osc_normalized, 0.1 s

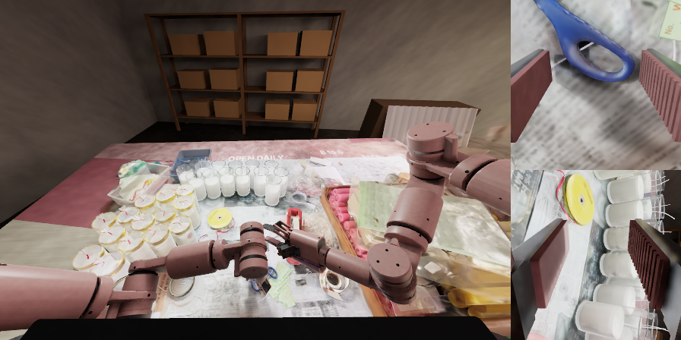R 384 -39 203, 62 65 -44, 45 16 88, 37. L 305 3 18, 3 -2 -100, -66 -75 -1, 54. Base. Camera 53 2 703, 80 0 -60, 0 -100 0

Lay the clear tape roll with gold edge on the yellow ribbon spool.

[0.000, 0.000, 0.000, 0.000, 0.000, 0.000, 0.06, 0.000, -0.003, 0.032, 0.000, 0.000, 0.000, -0.30, 0.000, 0.000, 0.000]
